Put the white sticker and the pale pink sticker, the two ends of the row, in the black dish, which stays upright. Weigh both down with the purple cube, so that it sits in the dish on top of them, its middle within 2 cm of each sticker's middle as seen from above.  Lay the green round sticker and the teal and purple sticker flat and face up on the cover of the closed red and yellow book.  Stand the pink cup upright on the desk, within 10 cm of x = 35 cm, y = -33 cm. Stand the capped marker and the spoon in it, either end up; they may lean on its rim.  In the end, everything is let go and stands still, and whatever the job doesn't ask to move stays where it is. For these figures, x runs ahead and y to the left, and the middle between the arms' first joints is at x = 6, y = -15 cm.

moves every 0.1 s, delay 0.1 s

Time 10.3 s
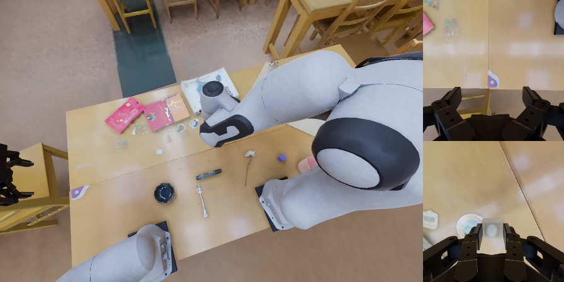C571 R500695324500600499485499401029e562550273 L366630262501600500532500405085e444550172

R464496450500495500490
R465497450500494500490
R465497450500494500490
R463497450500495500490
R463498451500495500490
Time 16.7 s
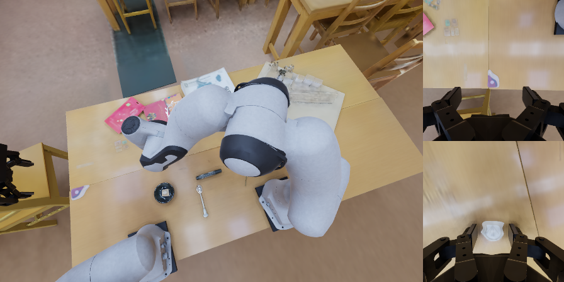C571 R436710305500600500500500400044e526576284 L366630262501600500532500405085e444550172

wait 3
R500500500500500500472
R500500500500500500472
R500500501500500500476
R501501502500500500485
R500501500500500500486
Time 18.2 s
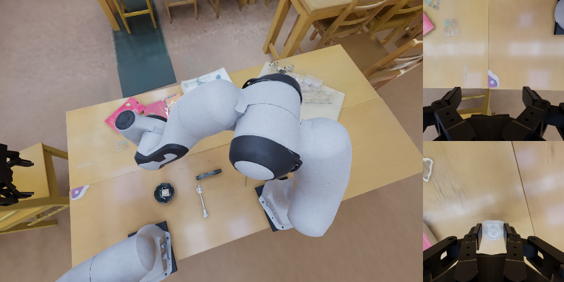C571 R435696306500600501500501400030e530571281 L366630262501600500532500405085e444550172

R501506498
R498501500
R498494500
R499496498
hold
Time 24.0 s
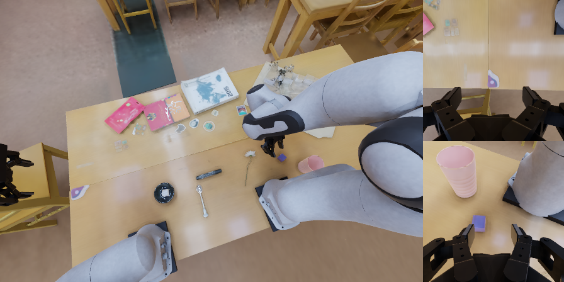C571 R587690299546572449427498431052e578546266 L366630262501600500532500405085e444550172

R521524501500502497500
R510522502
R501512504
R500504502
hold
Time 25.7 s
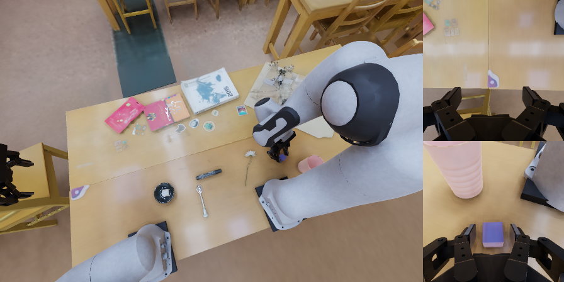C571 R595706296547571447425501434038e575552285 L366630262501600500532500405085e444550172

R500500500500500501461
R500500500500500500472
R500500500500501500473
R500492501500500500473
R500484502500500500473
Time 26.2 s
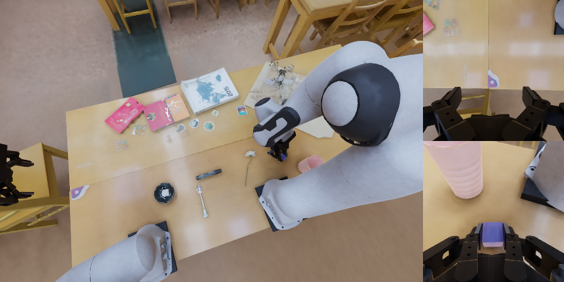C571 R595706296547571447425500434027e576551282 L366630262501600500532500405085e444550172

R500471504
R500466504
R500468504
R500474502
R500488500
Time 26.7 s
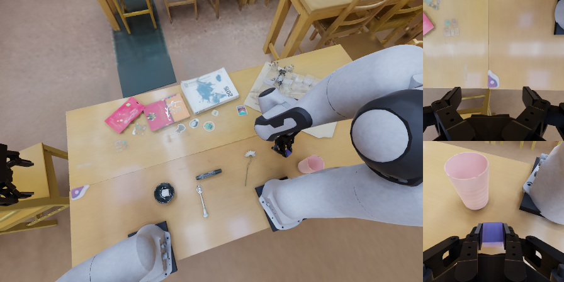C571 R596691299547571447425501434027e580546270 L366630262501600500532500405085e444550172

R499497499
R499501499
hold
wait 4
R489500502500499501490
R478499504
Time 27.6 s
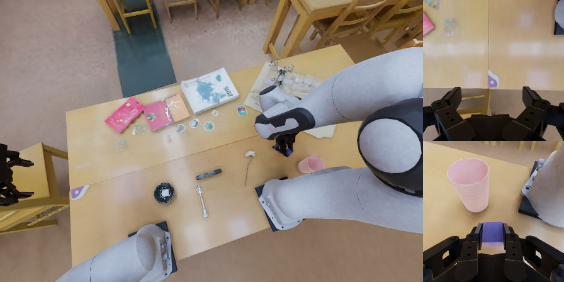C571 R595690299547571447425500434027e580546267 L366630262501600500532500405085e444550172

R459498507501496501490
R450497509501495500490
R440496510501494501490
R438496511500493501490
R437496511500493501490
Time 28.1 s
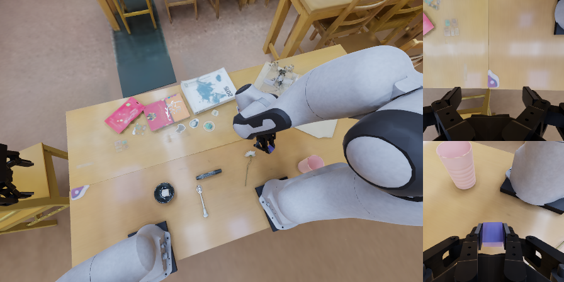C571 R567689304550573454433500426027e572547270 L366630262501600500532500405085e444550172

R437497510500492501490
R437497506501492501490
R438497503501491500490
R438497495500490500490
R438498491500491500490
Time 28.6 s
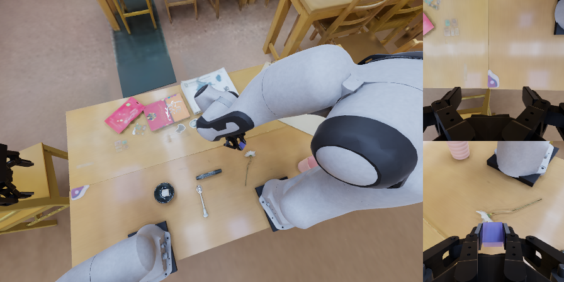C571 R533688305556575464447500415027e560551275 L366630262501600500532500405085e444550172

R440498484501491500490
R442498480501490500490
R444499472500490499490
R446499470500491499490
R448500468500491499490
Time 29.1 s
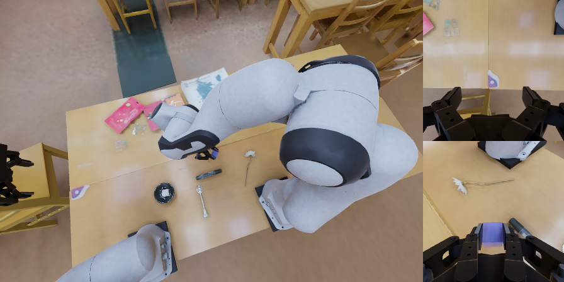C571 R502687292562575476464500407027e546558277 L366630262501600500532500405085e444550172

R449499466500490498490
R450499465501490498490
R448500466501491498490
R449500467500492498490
R448500468500492497490
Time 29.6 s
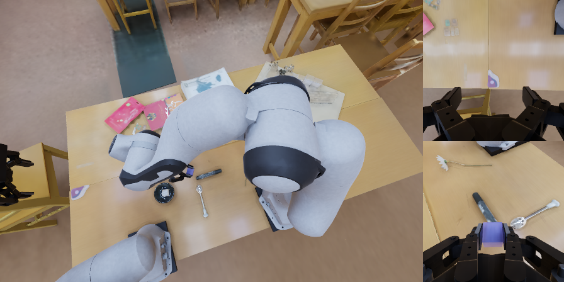C571 R475687271567573487481500402027e528570275 L366630262501600500532500405085e444550172

R448504468500492498490
R447506467501493498490
R455513473501495498490
R462519479500495498490
R479523491
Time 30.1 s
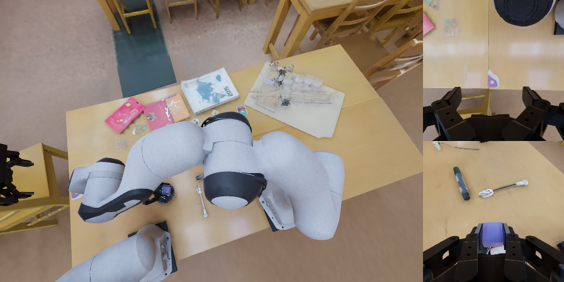C571 R451693254570571495492500400027e512589269 L366630262501600500532500405085e444550172

R489522499
R498516504
R498514504
R499508503e498503494
R498502503e499501494
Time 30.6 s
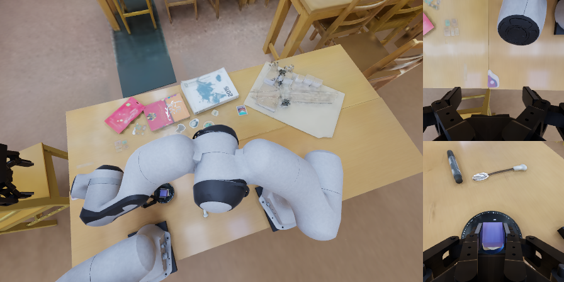C571 R449702253571570495493500400027e507599267 L366630262501600500532500405085e444550172

R498498502
R500499502
R500500503
R500500503
hold
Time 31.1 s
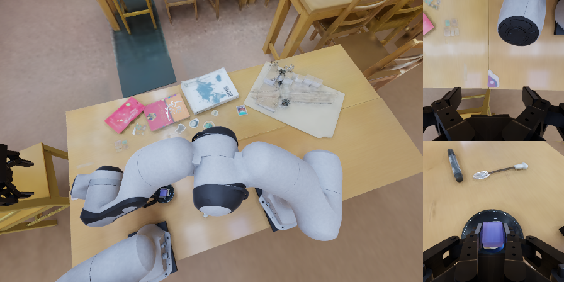C571 R449702253571571495493500400026e507599265 L366630262501600500532500405085e444550172

hold
hold
hold
R500500501500500500514
R500499500500500500510
R500499500500500500511
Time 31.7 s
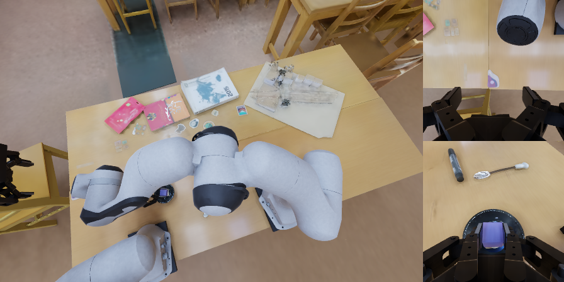C571 R449702253570571495493500400034e507598266 L366630262501600500532500405085e444550172

hold
R501490501
R502479502
R508472513501501502500
R514474522502502504500
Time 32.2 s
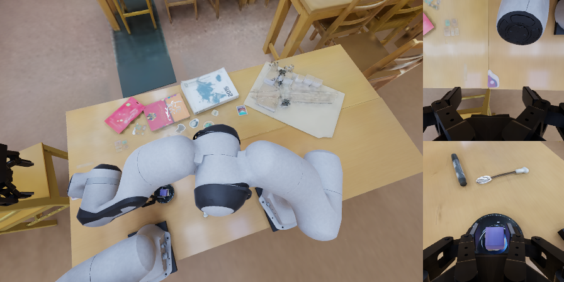C571 R449694255570572496493501400037e511592267 L366630262501600500532500405085e444550172

R525484538503504507536
R530490547504505509536
R534497552505506512533e541450508
R533501551506507513523e541455503
R533504549506507514514
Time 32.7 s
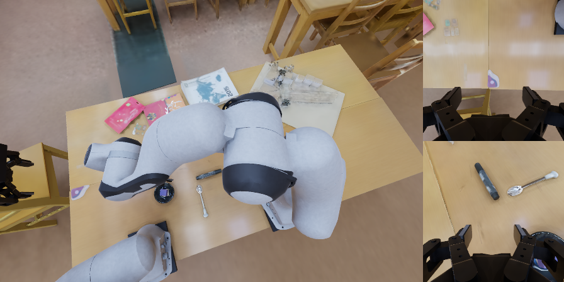C571 R462689278558581496484507402064e525572272 L366630262501600500532500405085e444550172

R533505549505508515500
R532505553505508516500
R532504552505508515500
R531504551505509515500
R531504551504509515500
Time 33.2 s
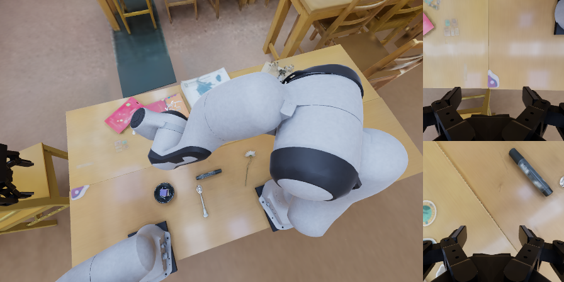C571 R480691308531595498464510407073e546556274 L366630262501600500532500405085e444550172

R532506552503509515500
R530507551502509514500
R528513548501507513500
R526517546501506511500
R518524534501506509500
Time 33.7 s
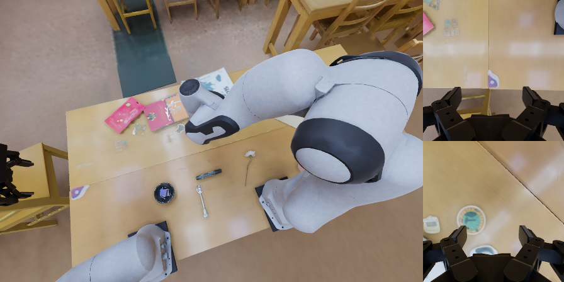C571 R497696336507600500449503414073e555554279 L366630262501600500532500405085e444550172

R511529524501504507500
R502526509500502504500
R500520505
R498508502
R498502502
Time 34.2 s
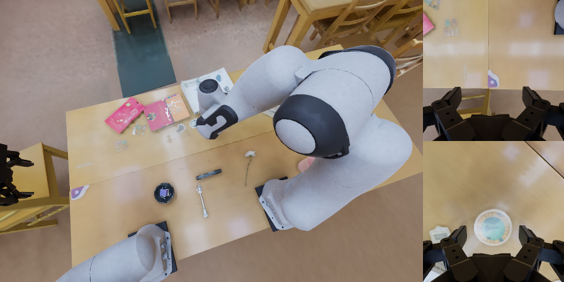C571 R501707342501600500445501416073e553558287 L366630262501600500532500405085e444550172

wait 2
R498503501
R498506501
R498507500
R499507501
R499507501
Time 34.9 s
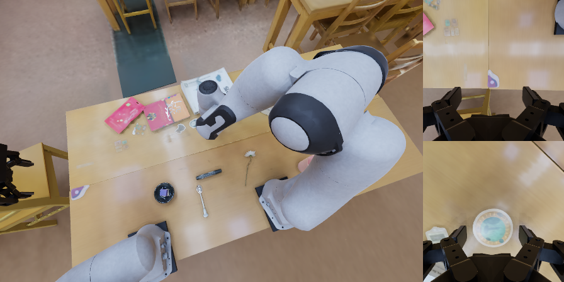C571 R500709342501600500445500416073e552560289 L366630262501600500532500405085e444550172

R499507501
R499506500
R499503501
R499503501
R499504501
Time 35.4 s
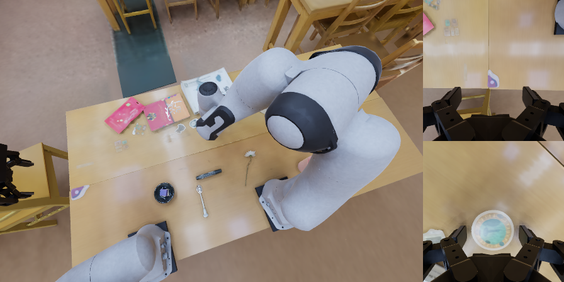C571 R500711342501600500445500416073e551561290 L366630262501600500532500405085e444550172

R499505501
R499504501
R499504501
R500500500
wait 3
R500500500500500500472
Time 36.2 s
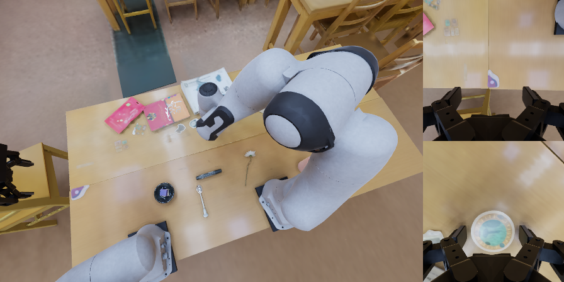C571 R500712342501600500445500416073e550561290 L366630262501600500532500405085e444550172

R500499500500500500472
R501500501500500500476
R502502502500500500486
R502502501500500500488
R502502501500500500488
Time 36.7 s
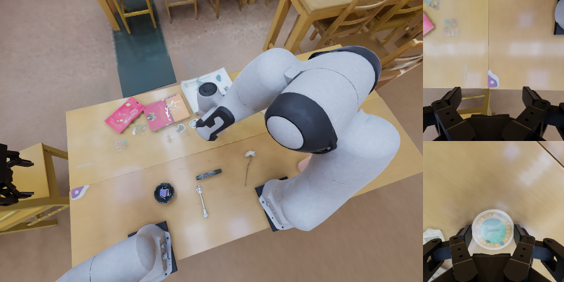C571 R500711342500600500445500416058e552559288 L366630262501600500532500405085e444550172

R502496501500500500488
R502491501
R501473501
R500459499
R500470498
R501492498
R501508499
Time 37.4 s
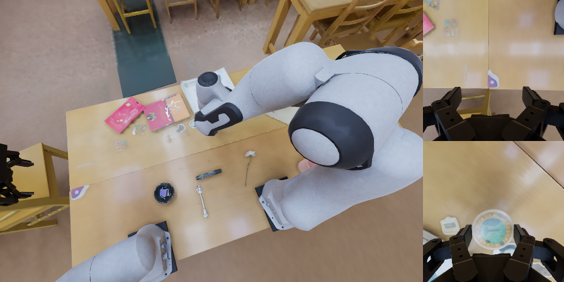C571 R500698342501600500445501416058e557554282 L366630262501600500532500405085e444550172

R499504501
R499498501
hold
hold
hold
